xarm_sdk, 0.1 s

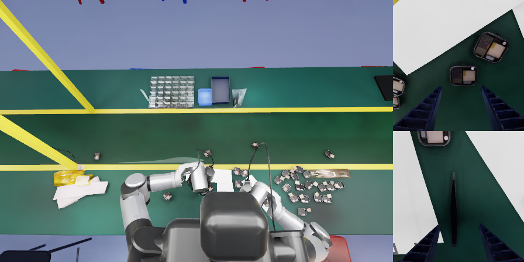R 178 -188 36, 3 0 -100, -1 -100 0, 59. L 266 65 38, 0 0 -100, -59 -80 0, 60. Camera 53 45 1259, 42 2 -91, 0 -100 -2
right.set_servo_cartesian([177.7, -188.2, 35.8, 179.9, -1.5, -0.7])
right.set_gripper_position(481)
left.set_servo_cartesian([266.2, 65.3, 38.1, 179.9, 0.0, -36.5])
left.set_gripper_position(491)

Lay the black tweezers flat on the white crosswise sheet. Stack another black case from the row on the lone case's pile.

right.set_servo_cartesian([177.6, -183.4, 31.9, 179.6, -0.5, -2.0])
right.set_gripper_position(482)
left.set_servo_cartesian([268.3, 60.7, 33.9, 180.1, 0.0, -36.4])
